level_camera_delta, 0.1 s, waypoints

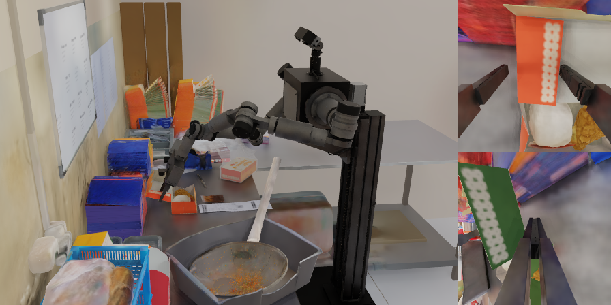R -278 819 1887, -39 61 -69, -2 74 67, 0. L -271 805 1712, -45 89 2, -10 -7 99, 63. Camera 885, 0 34 94, 100 0 0

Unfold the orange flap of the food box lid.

R500500500501500500500 L505496492491498497499
